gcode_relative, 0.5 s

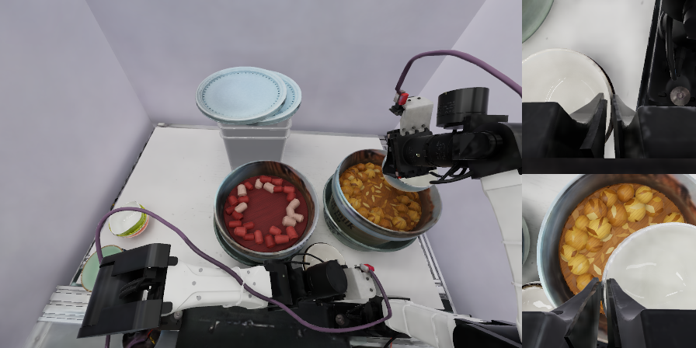R 300 -303 317, 63 7 -77, 20 -98 8, 3. L 78 -201 93, 16 -79 -59, -99 -15 -6, 4. Camera -12 0 711, 58 1 -81, 3 -100 1

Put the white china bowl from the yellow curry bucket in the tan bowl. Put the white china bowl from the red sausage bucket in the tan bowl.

T1 G91 G1 X0.0 Y0.0 Z0.0 A0.0 B0.0 C0.0 S0.0
T2 G91 G1 X0.2 Y-0.8 Z2.0 A-0.4 B0.1 C0.2 S20.8
